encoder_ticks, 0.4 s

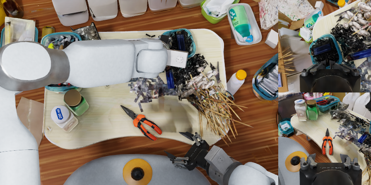R joints -86 10 -4 137 46 -19 10, 270 -112 104, 45 54 -71, 77 -64 0, 71. L joints -29 -84 96 -80 -56 36 6, 589 -111 88, 46 -25 -85, -85 15 -50, 12. Camera 89 -6 1246, 29 0 -96, -1 -100 0
1067,2158,2006,3607,2571,1837,2163,71,1715,1092,3137,1135,1405,2454,2113,12

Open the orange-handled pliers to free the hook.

1067,2158,2006,3607,2571,1837,2163,72,1703,1101,3135,1114,1399,2462,2109,16
